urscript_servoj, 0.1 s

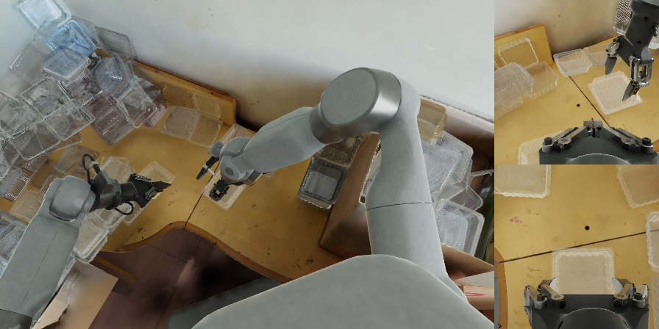R joints 40 72 -118 88 134 -20 15, 517 -89 44, 21 14 -97, 55 -83 0, 86. L joints 14 -49 30 -76 -24 19 51, 544 61 122, 17 -72 -67, -97 -23 -1, 0. Camera 99 -9 1080, 40 -15 -90, -35 -94 0
servoj([0.6978, 1.2551, -2.0638, 1.5408, 2.3352, -0.3442, 0.2560]) # right
rq_move(10) # right
servoj([0.2443, -0.8542, 0.5243, -1.3324, -0.4258, 0.3370, 0.8815]) # left
rq_move(255) # left

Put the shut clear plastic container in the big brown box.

servoj([0.7061, 1.2540, -2.0625, 1.5491, 2.3394, -0.3461, 0.2589]) # right
rq_move(18) # right
